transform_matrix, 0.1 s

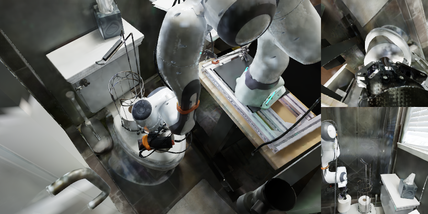R 408 -97 262, -23 -13 -97, 88 -44 -15, 17. Camera 601 274 1161, -26 -46 -85, -87 48 0
matrix: 0.407 0.884 -0.228 0.408 0.888 -0.442 -0.127 -0.097 -0.212 -0.151 -0.965 0.262; gripper: 0.017

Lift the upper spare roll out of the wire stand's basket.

matrix: 0.503 0.846 -0.178 0.419 0.828 -0.531 -0.182 -0.108 -0.249 -0.056 -0.967 0.222; gripper: 0.036
